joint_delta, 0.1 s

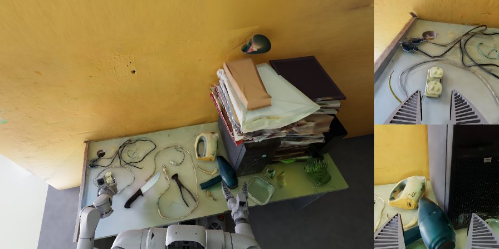R joints -144 3 8 -166 5 -24 6, 354 -252 155, 93 1 -37, 1 -100 -1, 119. L joints 113 30 -46 -143 -96 60 56, 364 488 65, 61 28 -74, 42 -91 1, 54. Camera -102 -7 1374, 57 2 -82, 4 -100 0

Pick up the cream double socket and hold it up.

L485532509527472494528499
